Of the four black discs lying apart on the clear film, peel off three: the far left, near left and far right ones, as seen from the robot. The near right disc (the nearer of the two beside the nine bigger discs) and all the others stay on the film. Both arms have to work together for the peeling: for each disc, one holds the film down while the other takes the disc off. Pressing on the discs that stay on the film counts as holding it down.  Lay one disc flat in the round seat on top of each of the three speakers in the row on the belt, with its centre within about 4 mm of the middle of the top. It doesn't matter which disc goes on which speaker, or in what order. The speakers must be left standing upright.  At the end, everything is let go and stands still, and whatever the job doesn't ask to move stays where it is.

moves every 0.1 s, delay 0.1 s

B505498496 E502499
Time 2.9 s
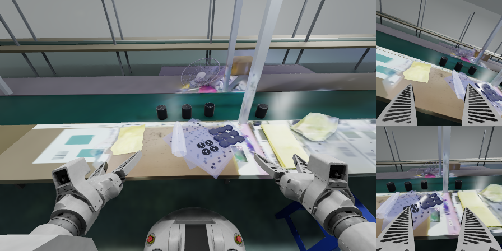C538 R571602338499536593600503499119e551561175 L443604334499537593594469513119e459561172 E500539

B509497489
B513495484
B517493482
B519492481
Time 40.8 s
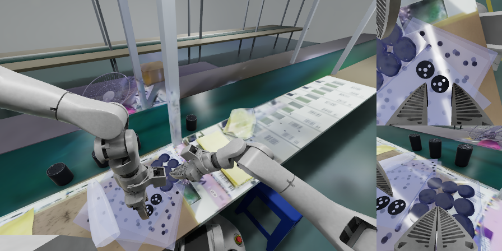C538 R481647350429567522530501595000e586594261 L461649314500600501525501403057e407504307 E500539

L500508499e507500506
L501502503
L501501503
L501500503501499500495
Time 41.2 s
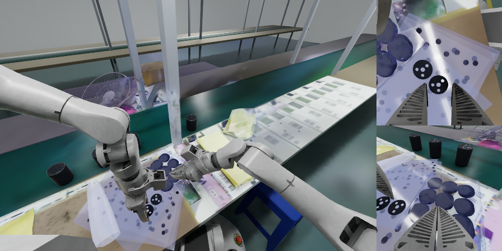C538 R481647350429567522530501595000e586594261 L461651313500600500524500403057e408504309 E500539

L501500503501499500495
L501501502500500500492
L501501502500500500492
L500500501500500500492
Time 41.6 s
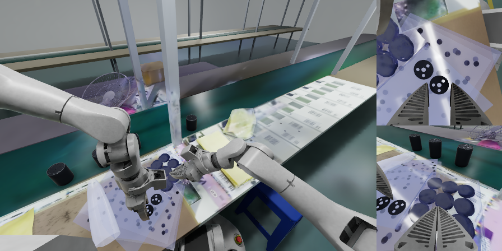C538 R481647350429567522530501595000e586594261 L461651313500600500525501403049e408504309 E500539

L500500500500500500492
L500500500500500500492
L500500500500500500492
L500500500500500500495
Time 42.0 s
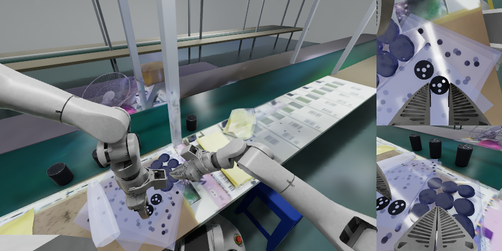C538 R481647350429567522530501595000e586594261 L461651313500600500525501403042e409504309 E500539

L500500500500500500495
L500500500500500500506
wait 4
R500502501 L500498500
R500502501 L500495500
L498489502
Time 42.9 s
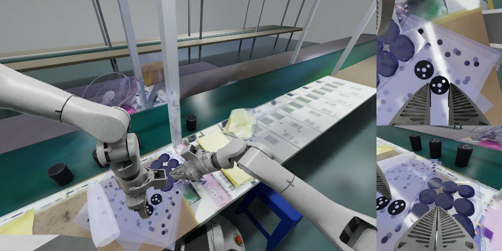C538 R481647350429567522530501595000e586594261 L461650313500600501525501403042e408503308 E500539

L496485504
L483478513500498500500
L471472522500496500500
R500498501 L459471531501492500500
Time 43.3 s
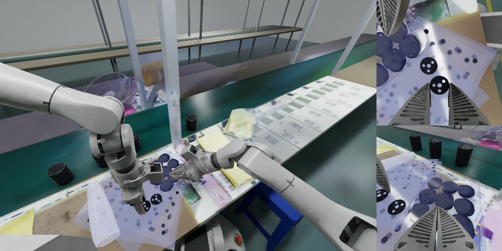C538 R481647350429567522530501595000e586594261 L457644316500600500527500404042e404499304 E500539

R500495501 L453473535501489500500e477480466
R503488500 L449476537501485501500e481484469
R506480500 L450476541502483500500
R509474499501500501540 L446481535502481500500
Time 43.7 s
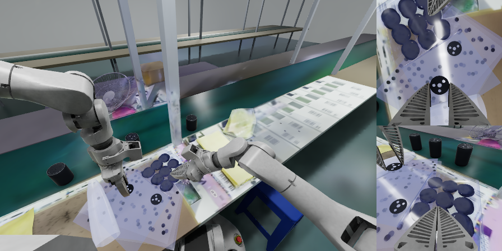C538 R483646349429567522530501595000e587594261 L439634328500600499542499409042e396492292 E500539

R512472497501500501540 L445483533501480500500
R516474494501500500540 L443485531501479501500e496492489
R517475493501499500524 L441487529501478501500e500492495
R517478493500499501514 L444486529501479500500
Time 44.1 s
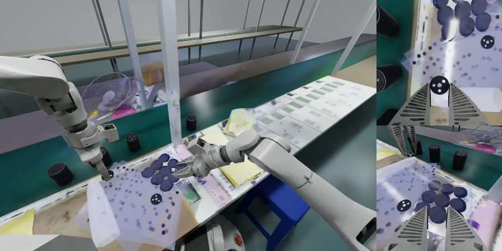C538 R489636348430567523531500595049e592592261 L416629339499600500566500425042e392491285 E500539

R517479494500499501505 L443488526501479500500
R514483494 L440492520500481500500
R511486495 L438495516500482500500
R506490496 L437498510500485500500
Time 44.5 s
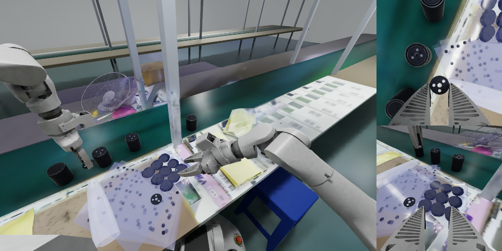C538 R496629346429567522531501595058e597590260 L394624349500600501584500446042e392490284 E500539

R503493497 L438500505500487501500
R500494499 L446501501500491501500
R499496500 L453503496500494500500
R498496500 L463503494500496500500
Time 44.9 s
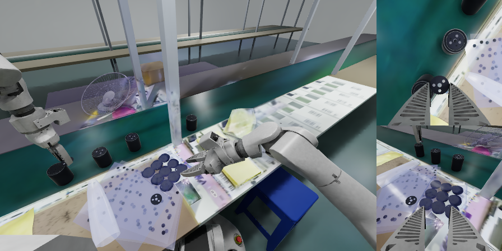C538 R498628345430567522531501595058e599589259 L369624350500600501592500461042e392492286 E500539

R498496501 L470504493
R497495501 L481503494
R497495501 L488503495
R498496501 L494502497
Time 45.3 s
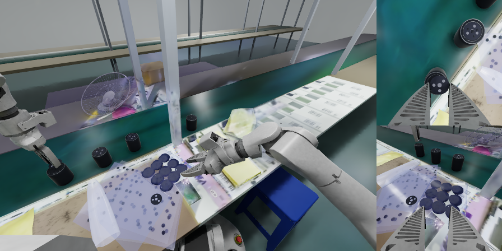C538 R498628344429567522530501595058e599589259 L361625348500600501593501463042e392494286 E500539

R498497501 L497501498
R498498501 L498501498
R499498501 L498501499
L498501499
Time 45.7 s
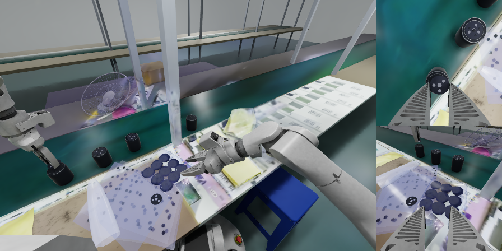C538 R498627345429567522530501595058e599589259 L360625348500600501593501463042e392494286 E500539

hold
hold
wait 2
L498505499
L497511499
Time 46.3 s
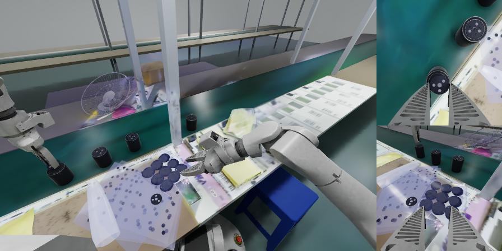C538 R497627345429567522530501595058e599589259 L360626348500600501593501463042e392494286 E500539

L497514500
L498515500
L499511500
L500507500
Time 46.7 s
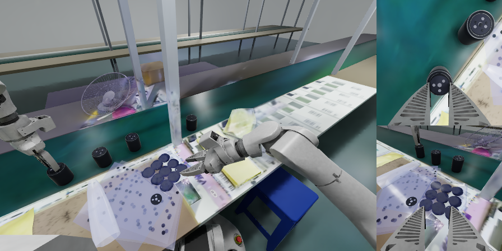C538 R497627345429567522530500595058e599589259 L358630348499600501593501462042e392497288 E500539

L501503501
L501501501
L501500502
L501500502
L501500502
L502500502
hold
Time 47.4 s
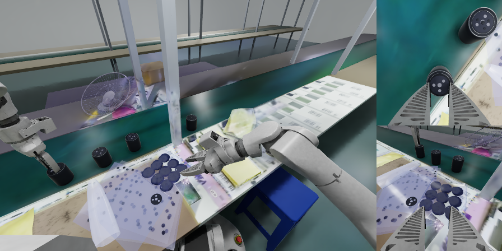C538 R497627345429567522530501595058e599589259 L358632347499600501593501462042e392497289 E500539

hold
hold
hold
L500500500499500500516
L500500500499500500516
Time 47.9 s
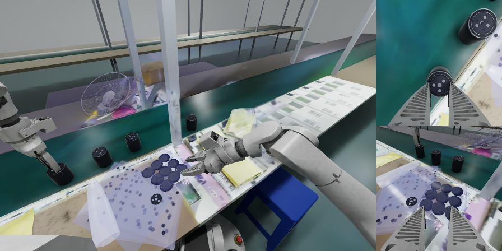C538 R497627345429567522530501595058e599589259 L358631348499600501593501463044e392497289 E500539

L500500499500500500511
hold
L499493499
L498487499
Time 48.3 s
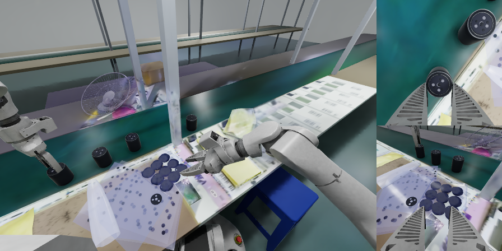C538 R497627345429567522530501595058e599589259 L358631348500600501593501463057e392497288 E500539

L498474497
L497465494
L497463495
L497466496
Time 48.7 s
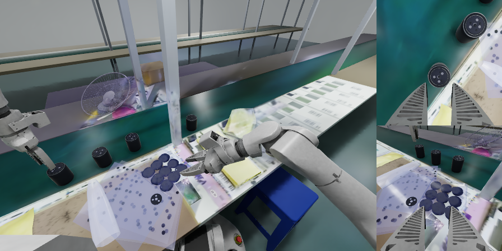C538 R497627345429567522530501595058e599589259 L357622345499600500593500462057e391493284 E500539

L499476499
L500484501e495500490
L499493499e496504494
L501500497
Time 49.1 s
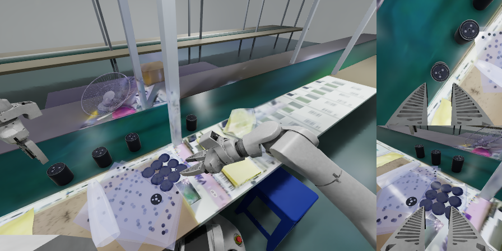C538 R497627345429567522530501595058e599589259 L357613345499600501593501462057e390489279 E500539

L499501498
hold
hold
hold
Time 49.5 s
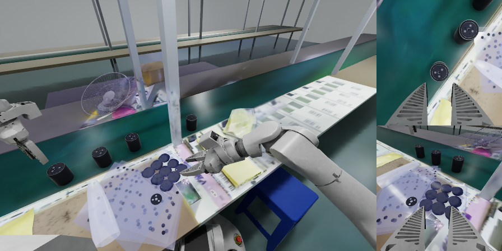C538 R497627345429567522530501595058e599589259 L357613344500600501593501462057e389490279 E500539

hold
hold
hold
hold
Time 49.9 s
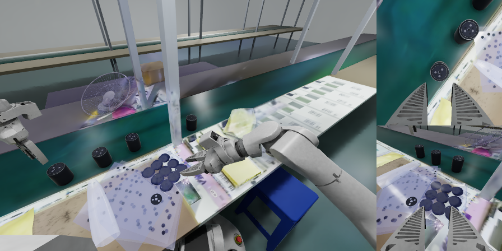C538 R497627345429567522530501595058e599589259 L357613344500600501593501462057e389490279 E500539

hold
hold
hold
hold
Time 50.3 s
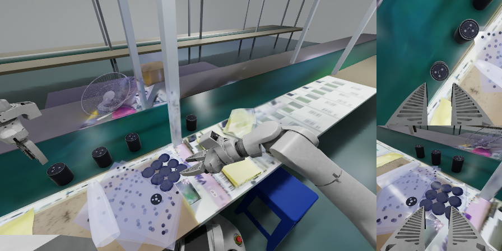C538 R497627345429567522530501595058e599589259 L357613344499600501593501462057e389490279 E500539

done
